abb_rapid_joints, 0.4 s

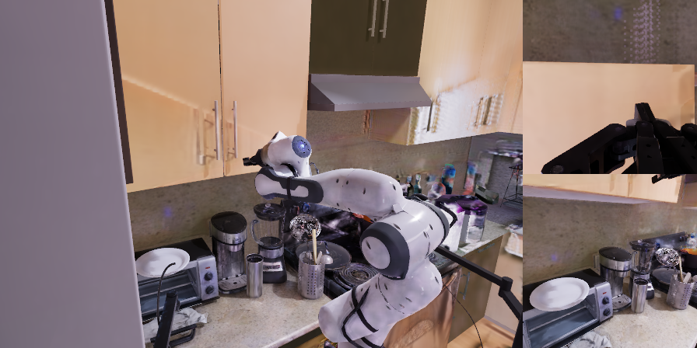R joints -13 -37 12 -133 6 167 0, 554 9 641, 94 -7 -34, 8 100 0, 0. Camera -437 655 926, 79 -56 -27, -58 -82 0
MoveAbsJ [-12.7,-37.0,12.4,-132.9,5.8,167.4,0.3], vmax, fine, tool0;
g_MoveTo 0.0;

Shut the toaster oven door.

MoveAbsJ [-8.9,-50.0,6.5,-140.0,6.5,158.4,-2.6], vmax, fine, tool0;
g_MoveTo 0.1;
